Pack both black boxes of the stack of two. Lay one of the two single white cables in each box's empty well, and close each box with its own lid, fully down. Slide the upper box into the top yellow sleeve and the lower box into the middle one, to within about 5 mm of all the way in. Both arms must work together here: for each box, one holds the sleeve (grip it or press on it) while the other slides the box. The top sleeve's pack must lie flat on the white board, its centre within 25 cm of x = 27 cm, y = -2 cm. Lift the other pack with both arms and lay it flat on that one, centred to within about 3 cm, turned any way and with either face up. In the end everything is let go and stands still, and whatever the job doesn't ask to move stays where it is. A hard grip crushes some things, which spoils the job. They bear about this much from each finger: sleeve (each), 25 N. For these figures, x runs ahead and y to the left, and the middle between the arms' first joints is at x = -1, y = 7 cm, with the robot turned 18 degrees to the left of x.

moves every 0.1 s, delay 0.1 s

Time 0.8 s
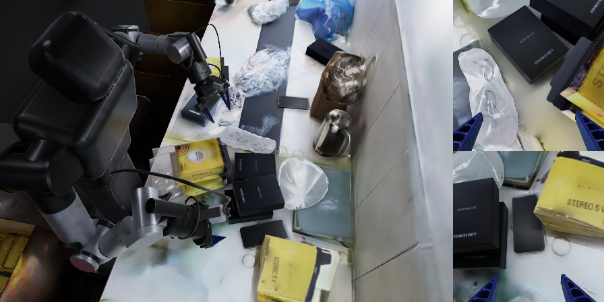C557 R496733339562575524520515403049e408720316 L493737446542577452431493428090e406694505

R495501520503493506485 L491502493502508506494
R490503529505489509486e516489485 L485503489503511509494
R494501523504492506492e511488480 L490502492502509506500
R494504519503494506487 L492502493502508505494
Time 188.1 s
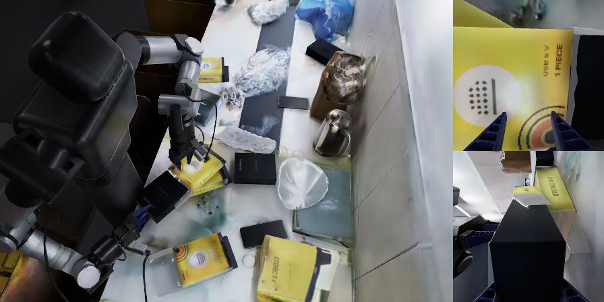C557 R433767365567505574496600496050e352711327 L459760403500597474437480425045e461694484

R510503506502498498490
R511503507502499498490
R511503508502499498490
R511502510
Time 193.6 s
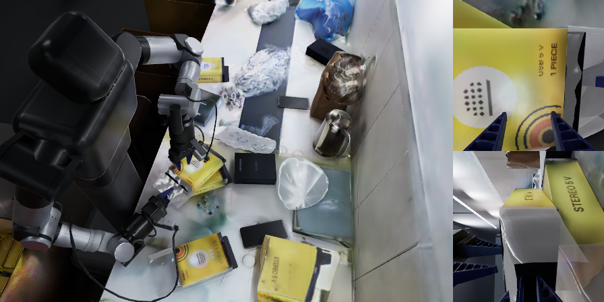C557 R454768389566499575501600501014e366720331 L458760403500596474437479425045e461694484

R505500508
R505500507
R506500506
R504500505
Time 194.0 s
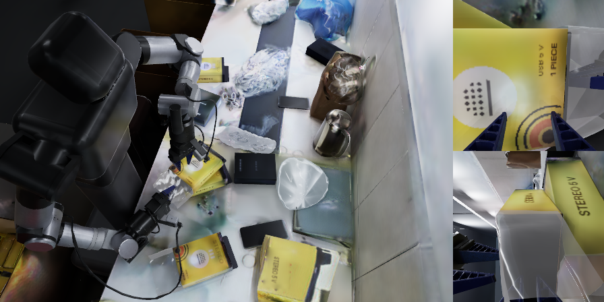C557 R456768392566499575501600500014e367720331 L458760403500596474437479425045e461694484

R503500505
R504500505
R505500506
R503500504e503501495
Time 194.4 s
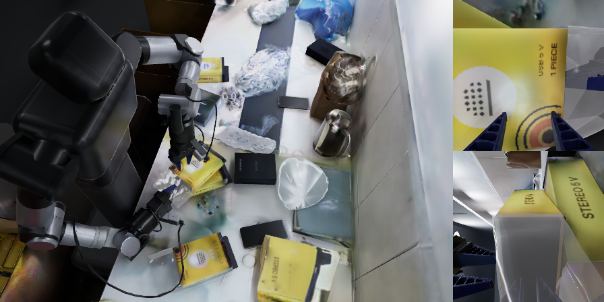C557 R457768393566499575501600500014e368721331 L458760403500596474437479425045e461694484

R501500502e502500494
hold
hold
hold
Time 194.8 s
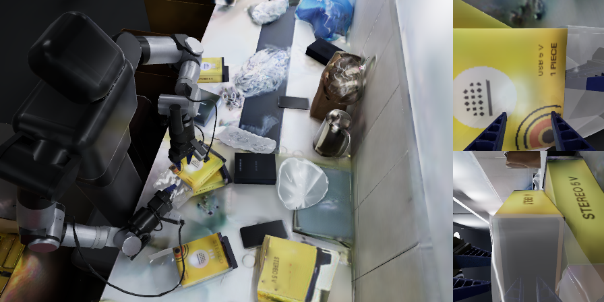C557 R457769393566499575500600500013e368721330 L459760403500596474437480425045e461693485

R494499492 L504495509499500499500
R486499483 L508489518498500499500
R495493477498498503500 L513492527497499497505
R508485477496496505500 L516497530496499496505
R515478479496495503500 L516500533497498497500
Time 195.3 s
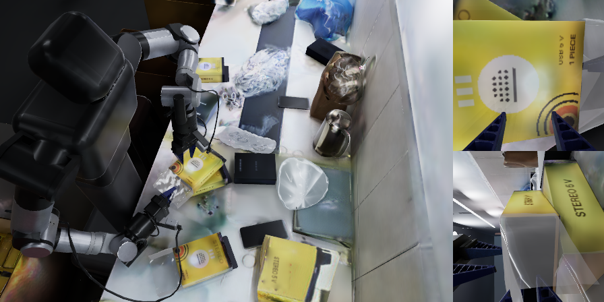C557 R456766386563504577496600498013e367718323 L463758412503595470436478426049e456685495

R517479485495494504495 L516500533497498497507
R520481489494493506495 L516500533497499496507
R522479492495493505500 L516501534498498497500e476468522
R522486501494492506500 L513502534495497495514e472462521
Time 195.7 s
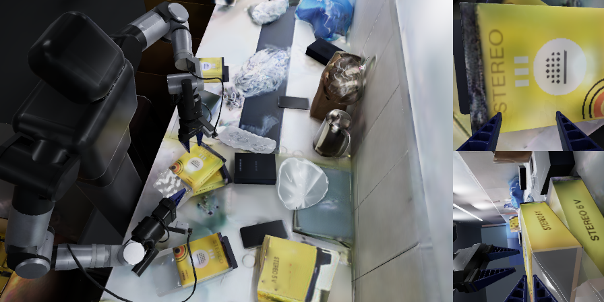C557 R464758380556514582488599490007e373715309 L468758425507594466436478426055e446670507

R522493509492491508500 L512502535492496492514
R517495509494492506500 L506503529495497494508
R517498514494491507500 L500504523494497492509
R520504521492490510500e552497492 L498503520489497489509
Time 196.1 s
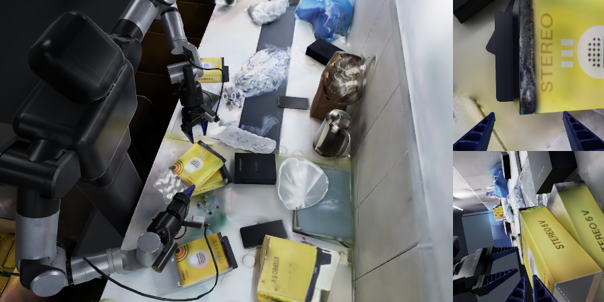C557 R471756383545526585480596481007e386713300 L472759436518589457437477426070e437658512

R525502524491489509500e560496499 L486505516489497490516
R524503525491489510500 L483506509489496490512
R521503521492490509493 L478503490490497492508e447528511
R518503517493491507493 L475503482494496495500e450532506
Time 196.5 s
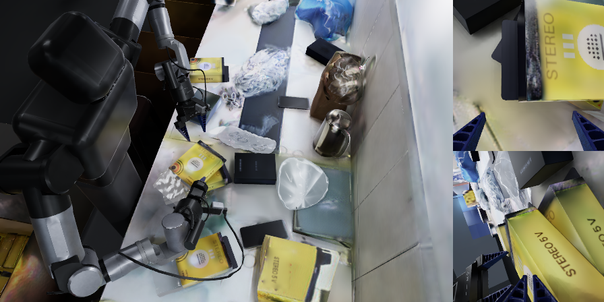C557 R480758393527542586470589466004e409711299 L468761439533577445436476427087e426655515

R514505514494493507500 L479499474495497496500
R510502508496496504500 L487499482496499497500
R504502502 L489500486497499498500
R500502499 L489500486
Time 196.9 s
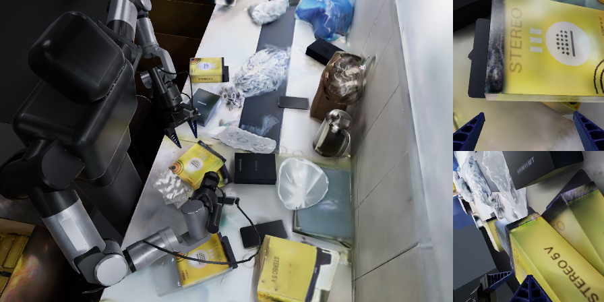C557 R486758398517550585467584457000e423708304 L460761431539571442437475427088e410666515

L489499486498500499500
L492499488498500498500
L493500491
L494499492498500499500
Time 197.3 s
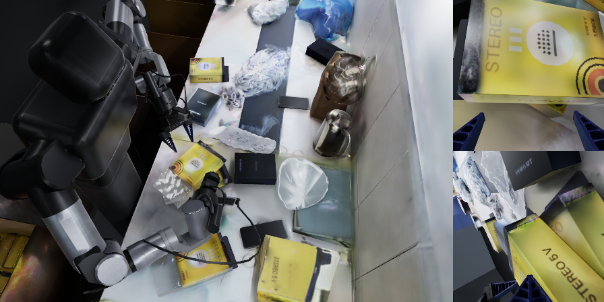C557 R486758398516550585467584457000e423708304 L457761427540570441437474427088e405670514

L496499494
L496500495
L497500496500499499500
L497499495
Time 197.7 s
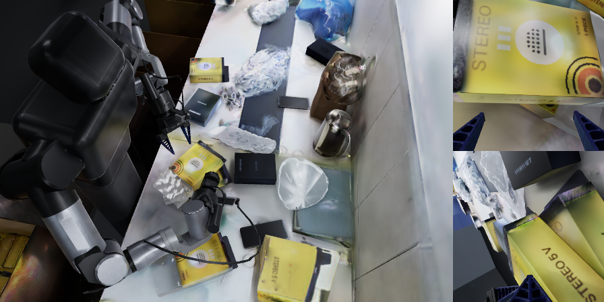C557 R485758398516550585467584457000e423708304 L455761424541568440437474427088e402672513

L497499495
L498499496499500499500
L500499498
hold
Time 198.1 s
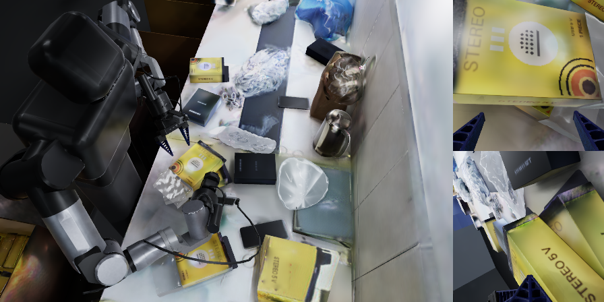C557 R485759398516550585467584457000e423708304 L454761423542567440437474427088e400674512

hold
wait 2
R499509501 L502507499
R498516501501500501500 L503513498
R497518502 L503514497501500501500
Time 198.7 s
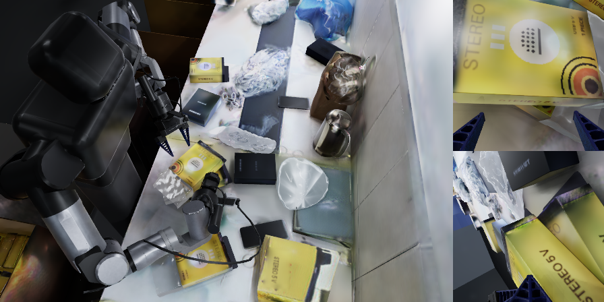C557 R485761398516550585467584457000e423709305 L454764423543568440437474427088e400676512

R498513501 L503509497
R498509502 L504505496
R497508502 L503504496
R496508503 L503503497
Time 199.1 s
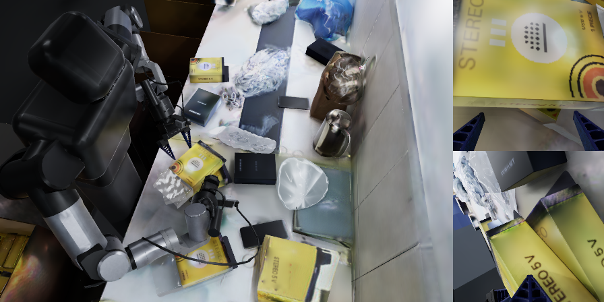C557 R484765399516550585466584457000e423710307 L456767421542568440437474426088e402679511

R497507502 L503502498
R497506502 L503502498
R499504501 L501502498
R498502502 L502501497
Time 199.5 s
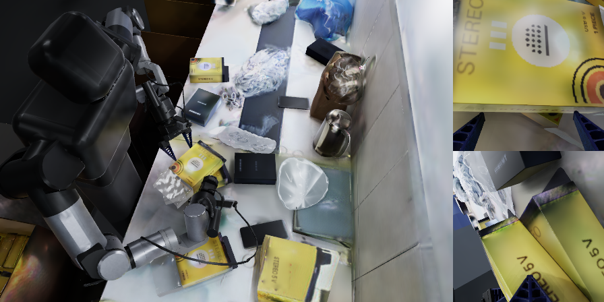C557 R483767399515550585466584458000e422711308 L456768421542568440437474426088e403681511

R497502503 L503500497
R496501504 L504499497
R497501502 L502499498
R497501502 L502499498
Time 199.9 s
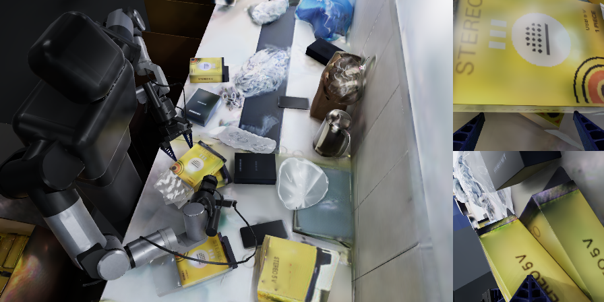C557 R483767400516550585466584457000e422711308 L457768420542569441438474426088e403682511

R496501502 L501499498
R496501502 L501499498
R496501502 L502499498
R497501502 L502498498
R497501502 L501498498
R497501502 L501498499
R497501502 L501498499
R497501501 L501498499
R497501501 L501499499
R497501502 L501499499
R497501502 L501499499
R497501502 L501499499
R497501502 L502499498
R497493502 L502491498
R497484502 L501482499
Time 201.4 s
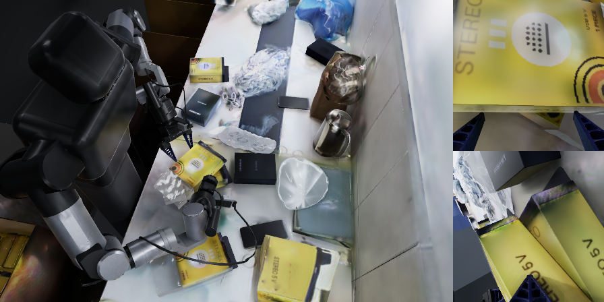C557 R483767400517550585465584458000e421711307 L457768420541569441438474426088e404681511

R497487503 L502485499
R497495503 L502494499
R497499502 L502498499
R497499502 L502498499
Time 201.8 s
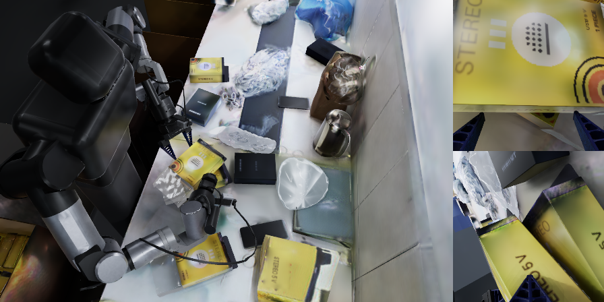C557 R483764400517550585466584458000e421710305 L457764420541569441438474426088e404680512

R497499502 L502498499
R497499502 L502498499
R497499502 L502498499
R497499502 L502498499
R497499503 L502498499
R497499503 L502498499
R497499502 L502498499
R497499502 L502498499
R497499503 L502498499
R498497488500502501500 L506495487500504499500
R500495473500506501500 L510493475499507499500
R500496478501505501500 L509493479499506499500
R499495479501505500500 L508494480500506499500
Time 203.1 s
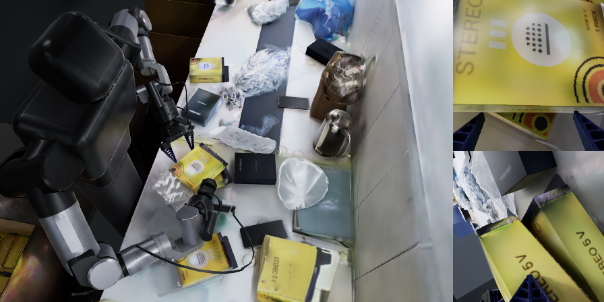C557 R484763393521551584463583459000e418709301 L459763415538569438434474430089e410683511

R500493472501506500500 L510493474500508499500
R500495478500505500500 L510493478499506498500
R501495479500505500500 L509494479499506499500
R500493473501506500500 L509495474499508500500
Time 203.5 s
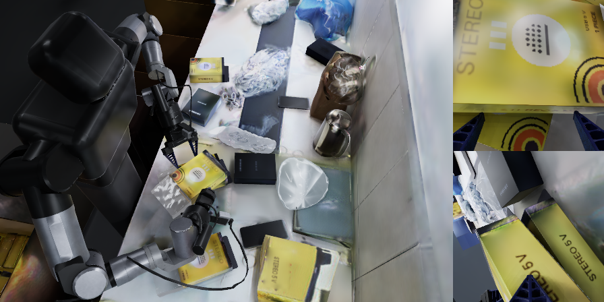C557 R484762383528551582460583462000e412707295 L461762407532569436428474436089e420687509

R501495478501505500500 L510493478499506498500
R500495479501505500500 L509494478499505498500
R500494473501506500500 L509495472500507499500
R500496479500505500500 L509494478499505499500
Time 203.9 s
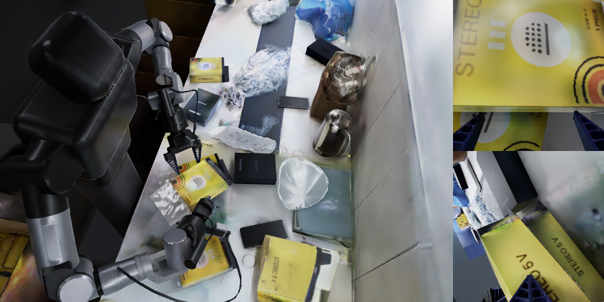C557 R485760370536550579456583467000e405705291 L465760396526569433422474443089e431692504

R500496479500504500500e485500497 L508495478499505499500
R499495473501505500500e483499496 L508497472499506500500
R500497479501504500500 L508496478499505499500
R499498479500504500500 L507496477499504499500
